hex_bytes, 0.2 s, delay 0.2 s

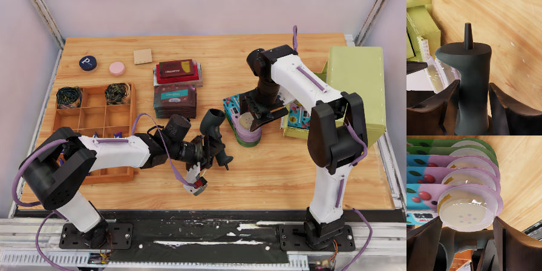R 113 831 509, -3 100 -1, 39 1 -92, 62. L 14 862 424, 81 58 1, -58 81 -11, 35. Camera 936, -3 88 48, 100 3 0

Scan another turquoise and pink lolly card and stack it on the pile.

8037FF8057FB8017F4628800800800800800800FFF
